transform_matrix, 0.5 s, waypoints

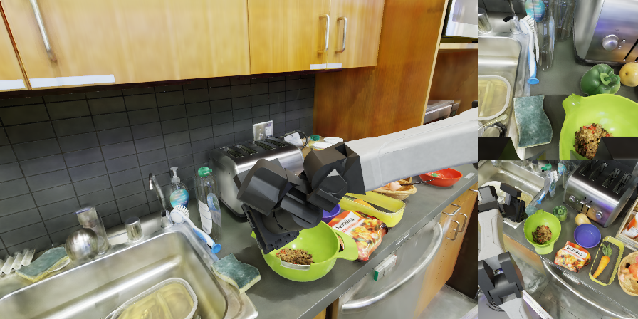R 401 363 128, 78 -10 -62, -4 -99 11, 29. Camera 79 613 469, 80 -49 -34, -54 -84 -7
matrix: 0.629 -0.043 0.776 0.401 0.056 -0.993 -0.100 0.363 0.776 0.106 -0.622 0.128; gripper: 0.029

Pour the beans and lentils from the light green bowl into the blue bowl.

matrix: 0.607 -0.070 0.792 0.402 0.039 -0.992 -0.118 0.364 0.794 0.102 -0.599 0.128; gripper: 0.030
